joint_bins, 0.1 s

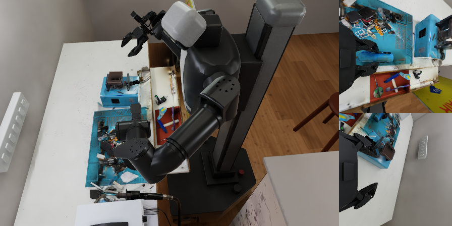R joints 4 -7 -47 -130 31 47 93, 374 -442 205, 76 32 -57, 39 -92 0, 92. L joints -87 41 -121 -118 63 34 -4, 305 14 30, 0 -50 -87, -100 -1 0, 36. Camera 221 716 1107, -6 -61 -79, -100 9 0

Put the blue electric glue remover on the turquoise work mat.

128 128 128 128 128 128 128 255 129 127 128 129 128 128 128 0
